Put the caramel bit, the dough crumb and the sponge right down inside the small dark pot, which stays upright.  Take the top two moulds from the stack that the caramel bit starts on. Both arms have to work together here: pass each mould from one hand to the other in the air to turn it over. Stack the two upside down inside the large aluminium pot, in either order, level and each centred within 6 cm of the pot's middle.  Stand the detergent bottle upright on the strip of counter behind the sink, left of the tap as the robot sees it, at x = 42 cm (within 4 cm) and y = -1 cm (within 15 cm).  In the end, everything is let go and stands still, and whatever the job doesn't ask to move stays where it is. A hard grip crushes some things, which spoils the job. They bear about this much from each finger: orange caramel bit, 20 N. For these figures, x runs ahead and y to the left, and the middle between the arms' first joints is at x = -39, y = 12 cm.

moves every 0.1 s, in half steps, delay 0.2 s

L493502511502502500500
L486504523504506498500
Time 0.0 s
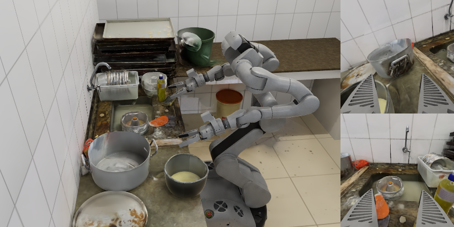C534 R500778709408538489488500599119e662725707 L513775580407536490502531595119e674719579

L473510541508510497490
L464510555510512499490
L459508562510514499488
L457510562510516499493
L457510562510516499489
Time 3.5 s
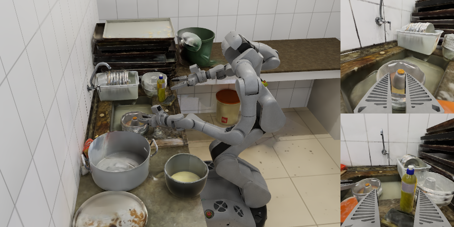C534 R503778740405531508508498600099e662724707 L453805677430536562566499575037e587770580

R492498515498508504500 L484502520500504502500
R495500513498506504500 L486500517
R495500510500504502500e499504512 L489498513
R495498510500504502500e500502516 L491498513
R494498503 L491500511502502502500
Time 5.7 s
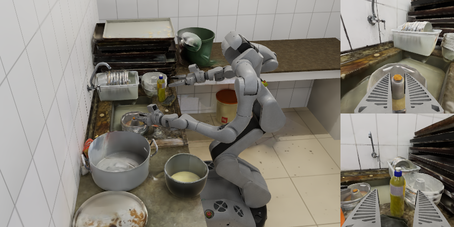C534 R501778747405528517517499599099e661727709 L449807685432534565569500572031e578769584

L478514520
L480510514
L485508510
L489508507
L492510503
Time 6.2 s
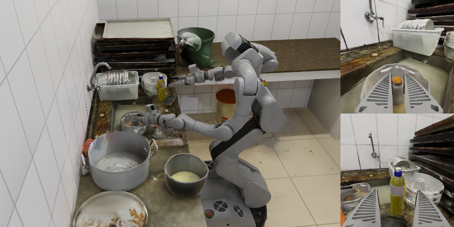C534 R501778747405528517517499599099e661727709 L445810690433534565569500572031e574768587

L494512501
L494512501
L494510501
L496508500
L498508498
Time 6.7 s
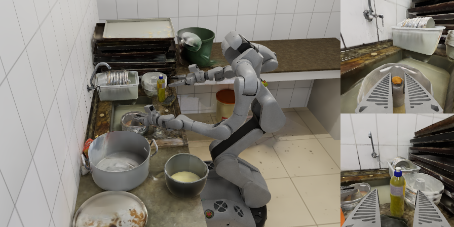C534 R501778747405528517517499599099e661727709 L443813691432534565569500572031e573768589

L498508498
L498506498
L498504498500500498492
L498504498500500498492
L498504496
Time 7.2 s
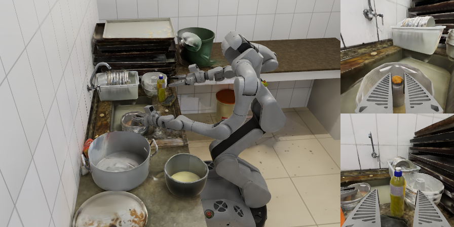C534 R501778747405528517517499599099e661727709 L443813691432534566570500572027e572768589

L500504496
L500504496
L500504498
L500504498
L500504498
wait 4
L500492498
L500482498
L507458487496502500500
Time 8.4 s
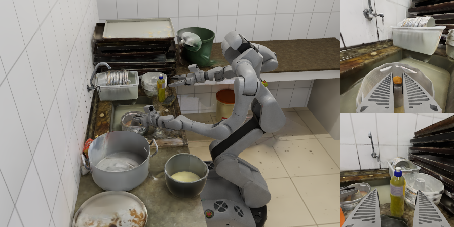C534 R501778747405528517517499599099e661727709 L443813691433534565569499572024e572767588

L517438476494502497500
L512454481
L519466474496502498500
Re503498512 L527464457493504493500
R475506505500502500489e488526523 L530458449491504493500
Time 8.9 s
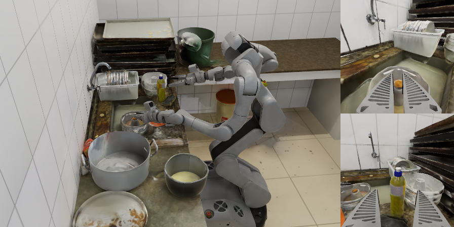C534 R501778747405528517517499599099e660729709 L446804686435539565570499571023e574767584

R453514511498502500489 L530458449491506493500
R436518513500500500495 L532458449491506493500
R430516519 L528458447491504493500
R428516518 L530460447491504493500
R426514518 L530462445492504495500
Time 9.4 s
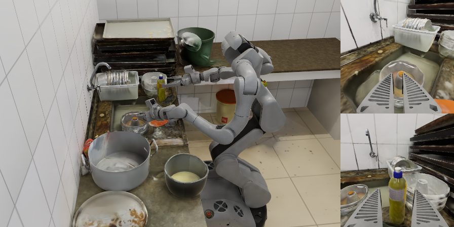C534 R492781748405528517518500598087e655737713 L453797673440549563572499569023e574765576

R455506511500500500460 L530464445492502495500
R483498506500500500460 L532470445492502495500
R497500508500502500463 L532470445494502497500
R499500506500502500470 L532474443494500497500
R501500506502500500470 L536480443496498498500
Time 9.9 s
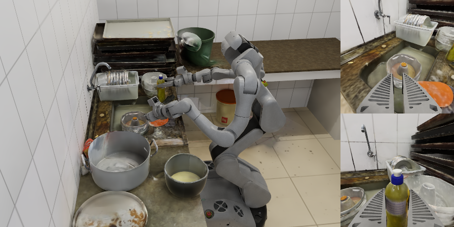C534 R481783750405527517517500598061e646748717 L461790657444557560573499568023e574761566

R502500504500500500470 L538482444496498498500
R495474493 L540486446496498496500
R488446483 L538486446
R488452485 L525492470
R472468477502494502490 L527496471498500498500
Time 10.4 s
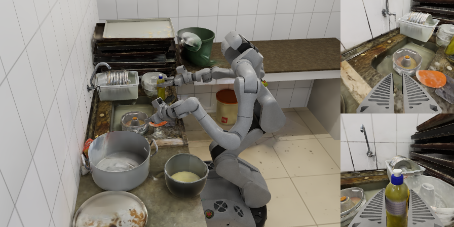C534 R480779749406528517518500598061e644750718 L469784639445561556571499571023e581758557

R457478465502492500490 L533486455498498498500
R444474456500490502490 L538486444498498498500
R439478451500488504490 L540490446498498498500
R437484449500488502490 L542492446496498498500
R437488451500490502490 L542492448496498498500
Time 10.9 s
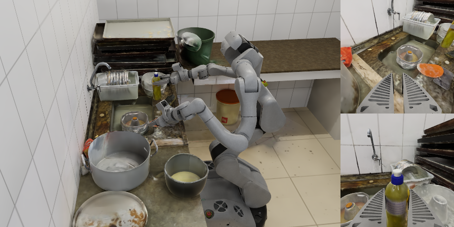C534 R472775743405528513513499599061e638755722 L475782628444563554569499573023e588755551

R437488449500490502490 L540490448498498496500
R437488451500488502490 L542492448498498496500
R437488451500488502490 L540492446496498496500
R435488449500488502490 L542492448496498496500
R435488449500488502490 L540492446
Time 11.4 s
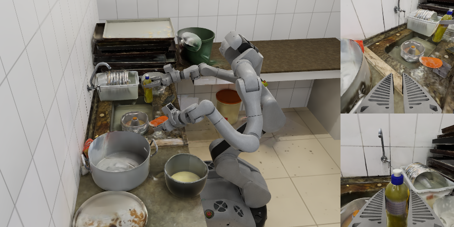C534 R456774730404529503503499600061e621764726 L485778610444566550565498576023e602748543

R437488451500490502490 L542494446496498498500
R439488449500490502490e432520497 L540494448496498498500
R437488451500490504490 L539492452498500496500
R437488453500488504490 L538494450496500496500e550456483
R439488451500488502490 L536496447496498496500e550454483
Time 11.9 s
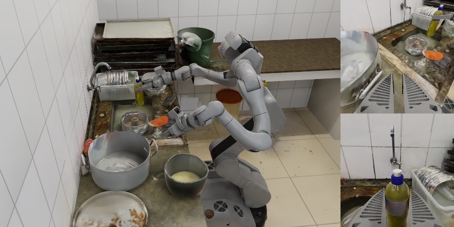C534 R443774720404529495495500600061e606769727 L493776595443568546562498578023e613742539

R441488449500490502490 L536502445494496495500
R441488446500490502490 L538502446495496493500
R441490448500490502490 L538504446495498493500
R441488449500490502490 L534506441495496493500
R441490449500490502490 L534508441495496493500e541448492
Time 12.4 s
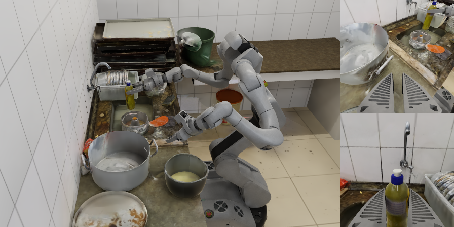C534 R427773706405528486485500599061e588771727 L502774578445573541558498582023e626731536

R441488449500490502490 L534508441493496493500e539440490
R441488449500490502490 L538514444493496491500
R441486449502490504490 L538512446495496489500
R441486449500490504490 L532514447495496491500
R441482449500492504490 L527518451493496493500e524454497
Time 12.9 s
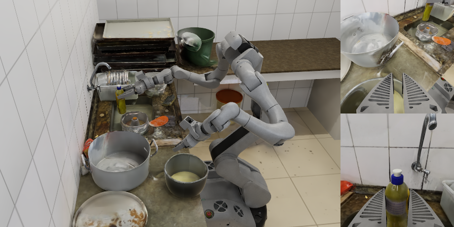C534 R414774694407529478477500597061e573770724 L511775561448578534552498585023e634720535

R439482449500492504490 L524524460495498493500e523454496
R439482445500490504490 L523536468495500491500
R441486449500490504490 L516540478496500496500
R441486449500490504490 L510544483496498498500
R445494454500492504490 L507554493496500498500
